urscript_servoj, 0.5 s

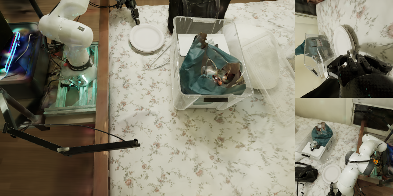R joints 65 62 5 -75 -38 88 65, 343 444 55, 30 -77 -57, -19 54 -82, 24. Camera 310 -715 1068, 4 46 -89, 100 -8 1
servoj([1.1263, 1.0761, 0.0834, -1.3043, -0.6596, 1.5443, 1.1391])
rq_move(187)

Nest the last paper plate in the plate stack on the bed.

servoj([1.1320, 0.9495, 0.1066, -1.3111, -0.6239, 1.4913, 1.0867])
rq_move(83)
